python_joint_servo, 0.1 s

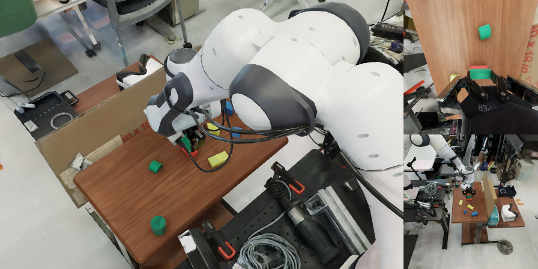R joints 17 41 -16 -112 20 151 78, 603 8 48, 0 0 -100, 100 0 0, 60. Camera 52 404 972, 47 -38 -79, -63 -77 0
arm.servo_j([0.297, 0.723, -0.273, -1.957, 0.348, 2.639, 1.356])
arm.gripper.move(0.060)

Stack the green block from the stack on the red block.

arm.servo_j([0.286, 0.752, -0.261, -1.940, 0.356, 2.651, 1.346])
arm.gripper.move(0.020)
